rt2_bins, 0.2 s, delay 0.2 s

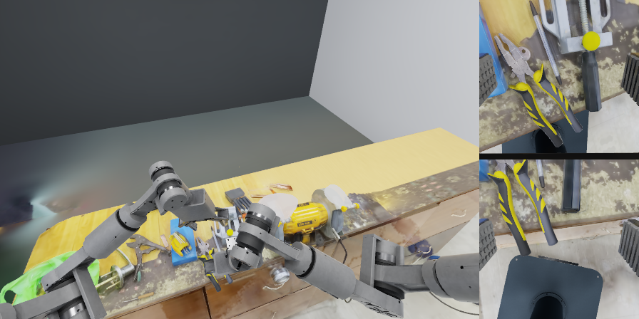R 368 19 125, 42 9 -90, 20 -98 0, 81. L 478 92 144, 26 -19 -95, 2 -98 21, 81. Base. Camera 56 -2 761, 77 0 -64, 0 -100 0

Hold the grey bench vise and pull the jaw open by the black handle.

0 128 128 128 128 128 128 0 128 128 128 128 128 128 0 130 129 127
